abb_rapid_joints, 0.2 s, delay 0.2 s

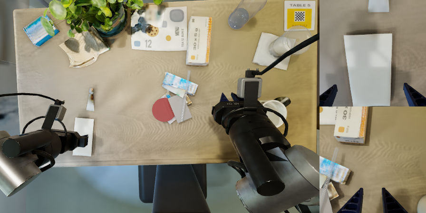R joints -23 -34 32 -142 -14 109 -38, 338 -162 182, 55 -1 -84, 1 -100 2, 25. L joints -25 90 -54 -125 64 58 47, 213 345 78, 3 -1 -100, -14 -99 1, 83. Camera 333 25 699, -5 2 -100, -3 -100 -2
T_ROB_R: MoveAbsJ [-23.5,-34.1,32.1,-141.6,-14.4,109.2,-37.5], vmax, fine, tool0;
T_ROB_R: g_MoveTo 25.4;
T_ROB_L: MoveAbsJ [-25.0,90.0,-54.4,-124.7,63.9,57.8,46.7], vmax, fine, tool0;
T_ROB_L: g_MoveTo 83.1;

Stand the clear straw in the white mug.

T_ROB_R: MoveAbsJ [-42.4,-41.0,53.1,-137.7,-26.6,108.9,-8.9], vmax, fine, tool0;
T_ROB_R: g_MoveTo 25.6;
T_ROB_L: g_MoveTo 83.8;
